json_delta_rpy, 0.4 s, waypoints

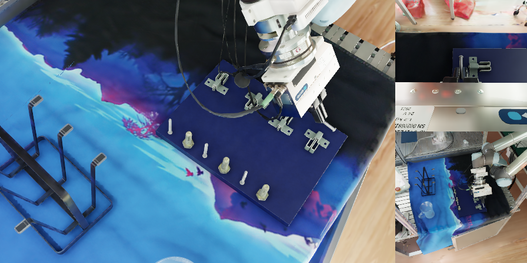R 209 304 49, -6 63 -77, 99 10 0, 4. Camera 704 390 725, -39 -30 -87, -68 73 5

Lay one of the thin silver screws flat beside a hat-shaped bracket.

{"arm": {"position": {"x": 0.1, "y": 0.0, "z": -15.8}, "grip": 0.15}}
